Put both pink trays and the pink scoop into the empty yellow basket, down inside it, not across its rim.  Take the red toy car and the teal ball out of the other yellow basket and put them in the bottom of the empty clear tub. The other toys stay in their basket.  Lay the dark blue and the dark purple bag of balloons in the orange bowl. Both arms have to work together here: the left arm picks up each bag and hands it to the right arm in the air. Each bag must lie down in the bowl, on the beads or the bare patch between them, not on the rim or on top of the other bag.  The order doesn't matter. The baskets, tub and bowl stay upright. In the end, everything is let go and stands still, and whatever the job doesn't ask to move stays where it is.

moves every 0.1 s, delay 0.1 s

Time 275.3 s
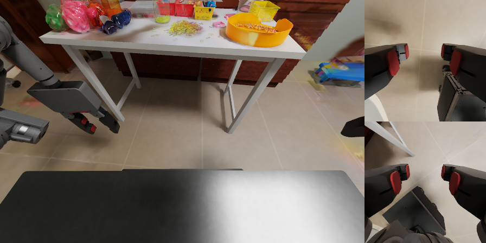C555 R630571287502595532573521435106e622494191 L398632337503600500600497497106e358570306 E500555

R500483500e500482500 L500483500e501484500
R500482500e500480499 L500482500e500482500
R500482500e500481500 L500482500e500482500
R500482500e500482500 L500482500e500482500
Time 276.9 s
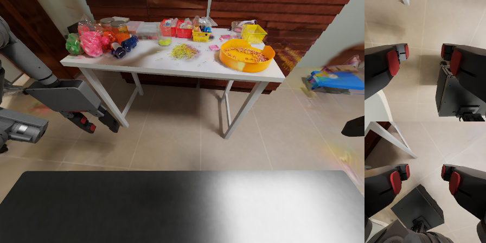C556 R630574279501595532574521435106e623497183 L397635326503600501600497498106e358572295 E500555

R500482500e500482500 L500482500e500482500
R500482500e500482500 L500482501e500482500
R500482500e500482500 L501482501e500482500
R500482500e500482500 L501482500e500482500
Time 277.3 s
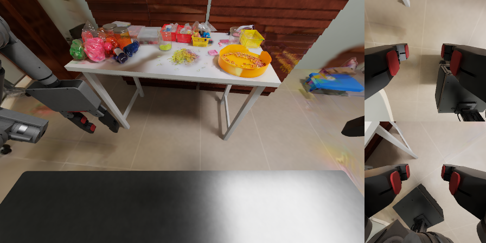C555 R628572281502595532573521435106e620496185 L396633331503600501600497497106e356570300 E500555

R500482500e500482500 L500482500e500482500
R500482500e500482500 L500482500e500482500
R500482500e500482500 L500482500e500482500
R500482500e500482500 L500482500e500482500
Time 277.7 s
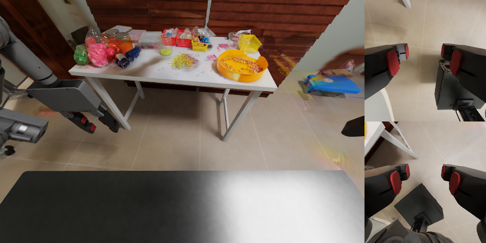C555 R632572283501595532573521435106e625496187 L400633332503600501600497498106e360570300 E500555

R500482500e500482500 L500482500e500482500
R500482500e500482500 L500482500e500482500
R500482500e500482500 L500481500e500482500
R500482500e500482500 L500482500e500482500
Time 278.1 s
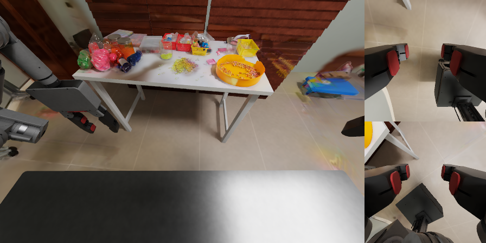C555 R632572284501595532574521436106e625496188 L399634330503600501600497499106e360571298 E500555

R500482500e500482500 L500482500e500482500
R500482500e500482500 L500482500e500482500
R500482500e500482500 L500482500e500482500
R500482500e500482500 L500482500e500482500
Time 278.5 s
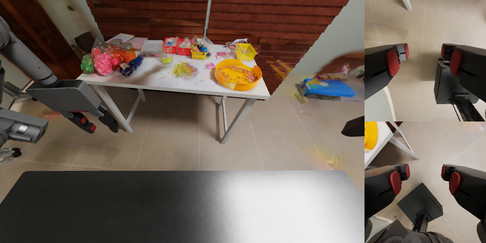C555 R629571280501595532573521435106e621495184 L396633329503600501600497498106e357570298 E500555

R500482500e500482500 L500482500e500482500
R500482500e500482500 L500482500e500482500
R500482500e500482500 L500482500e500482500
R500482500e500482500 L500482500e500482500
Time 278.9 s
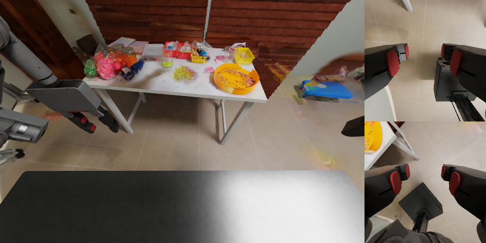C555 R630572283501595532574521436106e623496187 L397633330503600501600497498106e358570299 E500555

R500482500e500482500 L500482500e500482500
R500482500e500482500 L500482500e500482500
R500482500e500482500 L500482500e500482500
R500482500e500482500 L500482500e500482500
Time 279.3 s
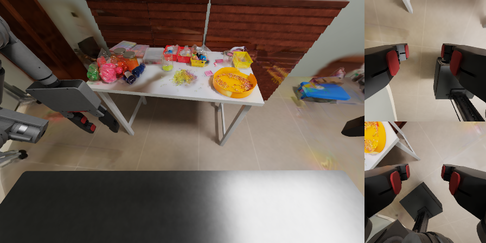C555 R629568280501595532574521435106e622492184 L397629328503600501600497498106e357566296 E500555

R500482500e500482500 L500482500e500482500
R500482500e500482500 L500482500e500482500
R500482500e500482500 L500482500e500482500
R500482500e500482500 L500482500e500482500
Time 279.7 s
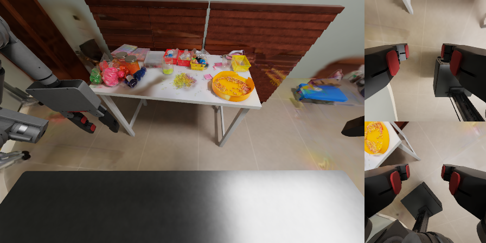C556 R631569281501595532573521435106e624493185 L399630329503600501600497498106e359567297 E500555

R500482500e500482500 L500482500e500482500
R500482500e500482500 L500482500e500482500
R500482500e500482500 L500482500e500482500
R500482500e500482500 L500482500e500482500
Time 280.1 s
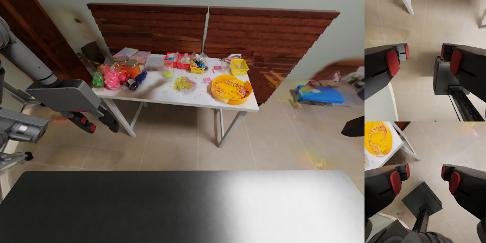C555 R627572285501595532573521435106e620496189 L395633334503600501600497497106e355570303 E500555

R500482500e500482500 L500482500e500482500
R500482500e500482500 L500482500e500482500
R500482500e500482500 L500482500e500482500
R500482500e500482500 L500482500e500482500
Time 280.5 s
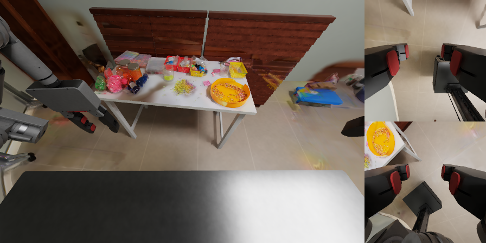C555 R625574283501595532573521435106e618497187 L393635332503600501600497497106e353572301 E500555

R500482500e500482500 L500482501e500482500
R500482500e500482500 L500482500e500482500
R500488500e500488500 L500488500e500488500
R500495500e500495500 L500495500e500495500
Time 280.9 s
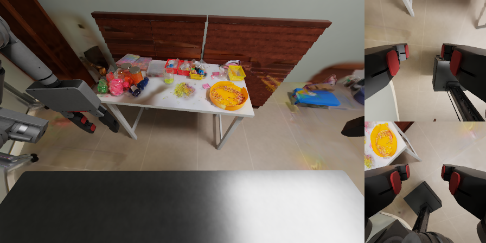C555 R628572289501595532573521435106e621496193 L396633338503600501600497498106e356571306 E500555

Re500499500 Le500499500
Re500499500 Le500499500
Re500499500 Le500499500
Re500499500 Le500500500
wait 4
R500492500e500492500 L500493500e500493500
R500485500e500485500 L500485500e500486500
R500482500e500482500 L500482500e500482500
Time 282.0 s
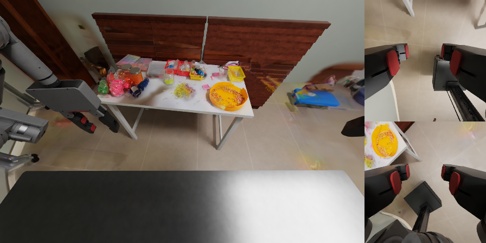C555 R631575279501595532574521436106e624499183 L398637326503600500600497498106e359574295 E500555

R500482500e500482500 L500482500e500482500
R500482500e500482500 L500482500e500482500
R500482500e500482500 L500482500e500482500
R500482500e500482500 L500482500e500482500
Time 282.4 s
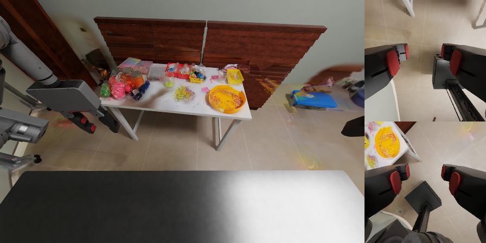C555 R627571280502595532573521434106e618495184 L395633331503600500600497496106e355570300 E500555

R500482500e500482500 L500482500e500482500
R500482500e500482500 L500482500e500482500
R500482500e500482500 L500482500e500482500
R500482500e500482500 L500482500e500482500
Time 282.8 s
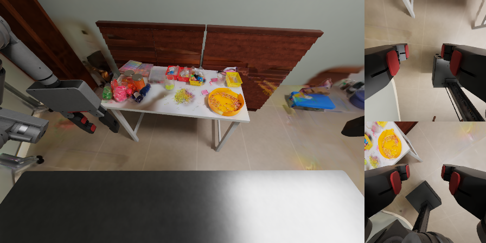C555 R629572280501595532573521435106e622495184 L397633329503600500600497497106e358570298 E500555

R500482500e500482500 L500482500e500482500
R500482500e500482500 L500482501e500482500
R500482500e500482500 L500482500e500482500
R500482500e500482500 L500482500e500482500
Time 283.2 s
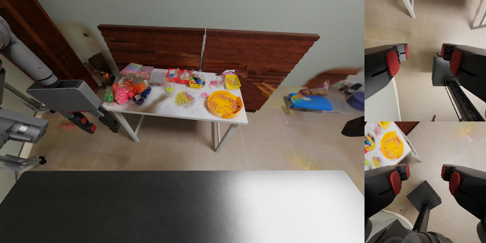C554 R628571283501595532573521435106e620495187 L395633331503600500600497497106e356570300 E500555

R500482500e500482500 L500482500e500482500
R500482500e500482500 L500482500e500482500
R500482500e500482500 L500482500e500482500
R500485500e500485500 L500485500e500485500
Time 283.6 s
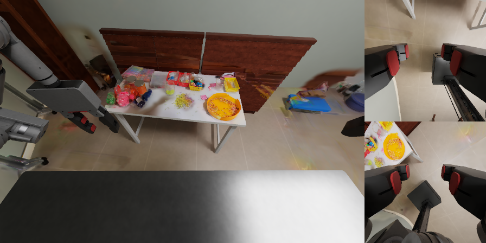C555 R630571283501595532573521435106e622495187 L398632332503600500600497497106e359570301 E500555

R500492500e500492500 L500492500e500492500
R500498500e500497499 L500498500e500498499
Re500497499 Le500499499
Re501497499 Le500499499
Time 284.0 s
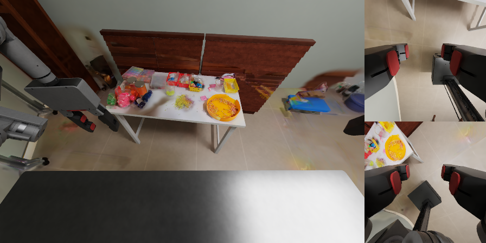C555 R628572280502595532573521435106e619497184 L395633330503600501600497497106e355571299 E500555

Re501497499 Le500500499
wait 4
B505502500
B510503500
B514504500
B518506500
B519506500
B519507500
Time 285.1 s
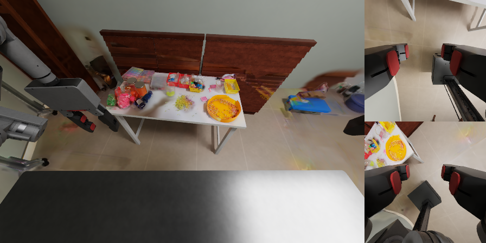C555 R629571284501595532573521435106e622496187 L397632332503600501600497497106e357570300 E500555

B519507500
B519507500
B519507500
B519507500
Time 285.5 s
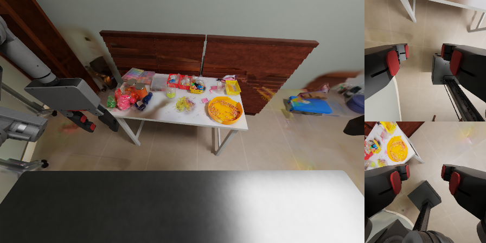C555 R632573282502595532573521435106e624498186 L399634332503600501600497497106e360571300 E500555

B519506500
B519506500
B520506500
B520507500
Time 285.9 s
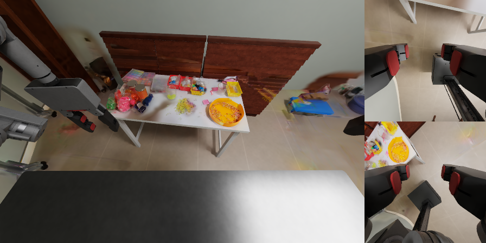C556 R632571279501595532574521435106e624496183 L399632327503600501600497498106e359570295 E500555

B520507500
B519507500
B519507500
B519507500
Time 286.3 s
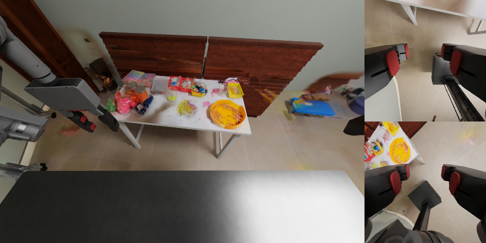C556 R626570276502595532572521434106e617495180 L395631329503600501600497495106e355569298 E500555

B519507500
B519507500
B519506500
B519506500
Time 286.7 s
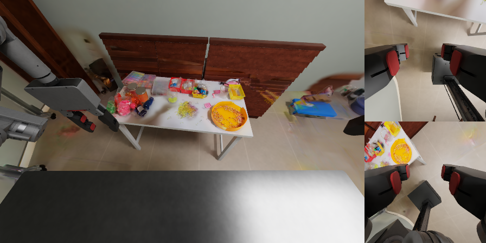C555 R630571280502595532573521435106e622496184 L398633329503600501600497497106e358570298 E500555

B520506500
B520507500
B520507500
B519507500
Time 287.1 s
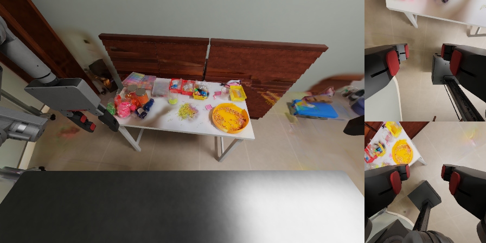C556 R629575280502595532573521435106e621500183 L397636329503600501600497497106e357574297 E500555

B519507500
B519507500
B519506500
B519506500
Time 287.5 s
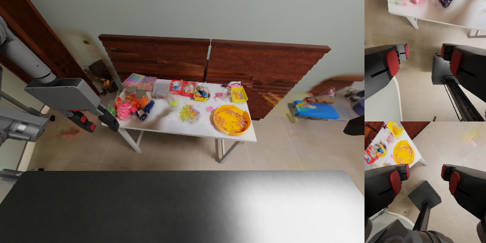C554 R628570283502595532573521435106e619495187 L396631333503600501600497497106e356568302 E500555

B519506500
B519507500
B520507500
B520507500
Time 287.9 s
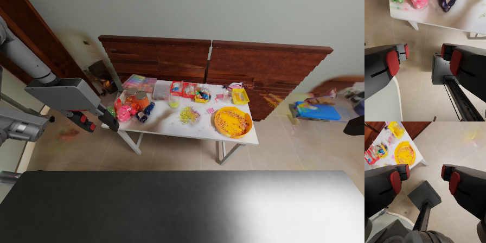C555 R631569287501595532574521436106e624493190 L398630333503600501600497498106e359567301 E500555

B520507500
B519507500
B519507500
B519507500
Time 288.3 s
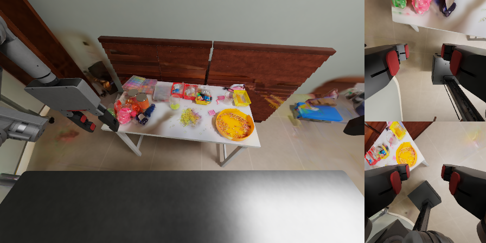C556 R626574283501595532573521435106e619499187 L394635331503600501600497497106e354572300 E500555

B519506500
B519506500
B519506500
B519507500
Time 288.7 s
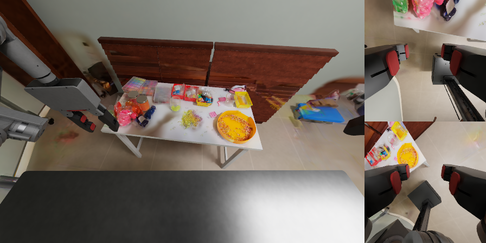C555 R629571283502595532573521435106e620496187 L396632333503600501600497497106e356570301 E500555

B519507500
B520507500
B520507500
B520507500
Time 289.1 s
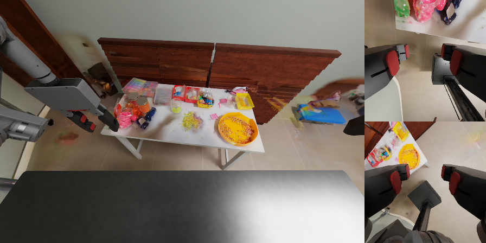C555 R631570283501595532573521435106e622495187 L398631332503600501600497497106e358569301 E500555

B519507500
B519506500
B519506500
B519506500
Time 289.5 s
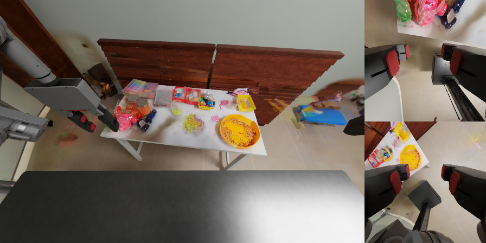C555 R628573281502595532573521435106e620498185 L395634331503600501600497497106e356572299 E500555

B519507500
B519507500
B519507500
B519507500
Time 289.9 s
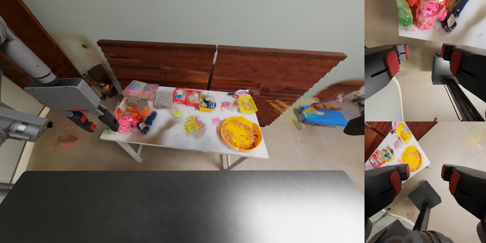C555 R630571281502595532573521435106e621496185 L398633332503600501600497497106e358570300 E500555

B520507500
B520506500
B520506500
B519506500
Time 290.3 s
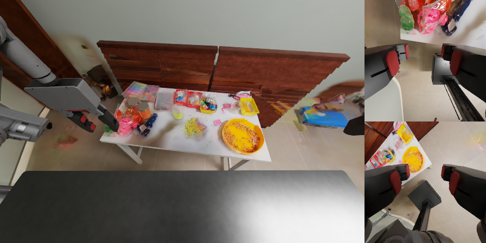C555 R629570282501595532574521436106e621495186 L396632330503600501600497498106e356569298 E500555

B519507500
B519507500
B519507500
B519507500
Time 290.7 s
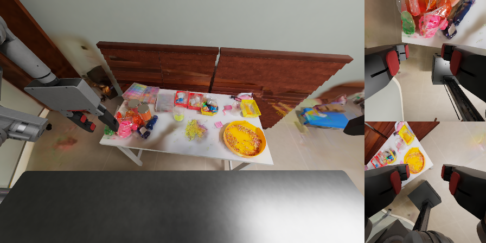C555 R627568282502595532573521435106e619493186 L395629332503600501600497497106e355567300 E500555

B519507500
B519507500
B520507500
B520506500
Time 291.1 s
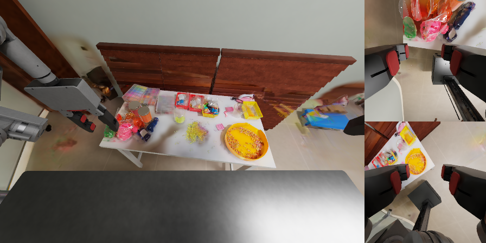C555 R631570280501595532573521435106e623494184 L398631329503600501600497497106e359568297 E500555

B520506500
B519506500
B514505500
B510504500
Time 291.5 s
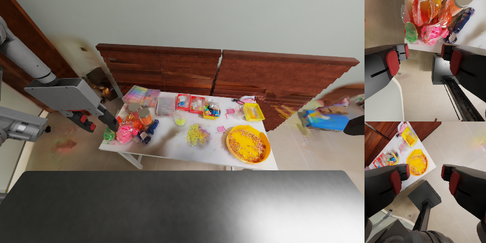C556 R630574282501595532574521436106e623499185 L398635329503600501600497498106e358573297 E500555

B505503500
hold
hold
hold
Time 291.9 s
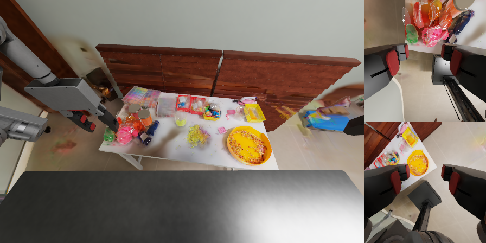C556 R630573283501595532574521435106e622497187 L397634331503600501600497498106e357571299 E500555

hold
R494508508499506502500
R488517516498512504500
R481528526497519506500e496483521
R477534533497524508500e495478530
R474538537497526508500
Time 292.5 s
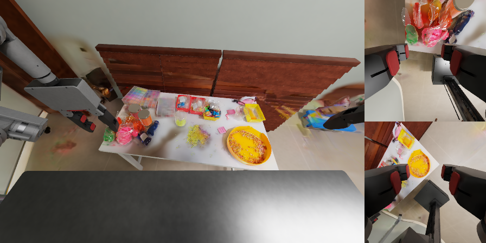C556 R624581291502596529556523420106e618491194 L397634331503600501600497498106e357571299 E500555

R473540538496528508500
R473541538495528507500e483474557
R473541538495528507500e494479562
R472542538496528507500
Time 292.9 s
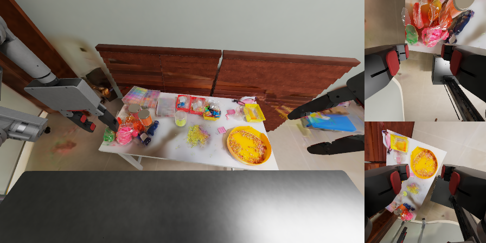C556 R612597307501597522516522404106e610481215 L397634331503600501600497498106e357571299 E500555

R473542538496529506500
R473541537495529505500
R472541537495528505500
R472542537495528505500e488511571
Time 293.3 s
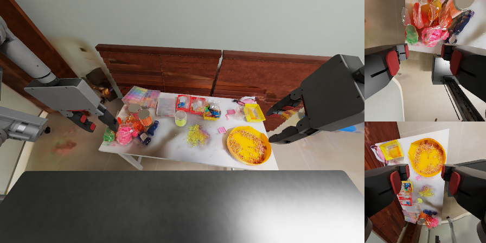C556 R601614323501599516473515405106e605478243 L397634331503600501600497498106e357571299 E500555

R473542538495529504500
R473542538496529503500
R472543537496529503500
R472542536495528503500e486537560
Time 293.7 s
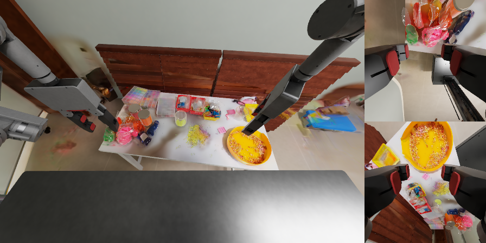C556 R590631340501600509434508425106e597486271 L397634331503600501600497498106e357571299 E500555

R473542536495529502500
R475541534495528502500
R476539532495526501500e485552546
R480531524496520501500
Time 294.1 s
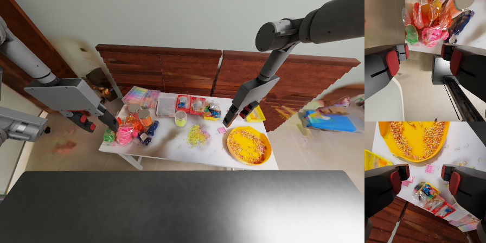C556 R578648356500600503409501458106e590503293 L397634331503600501600497498106e357571299 E500555

R486524517497515500500
R493512508498508500500
R497504502e503505505
hold
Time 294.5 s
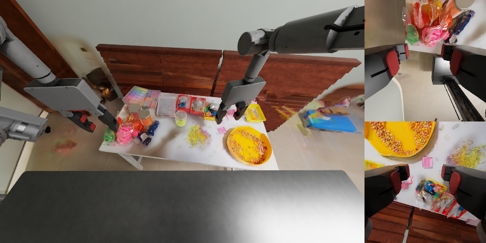C555 R571650363500600500403500475106e584510303 L395628331503600501600497499106e356566299 E500555

hold
hold
hold
hold
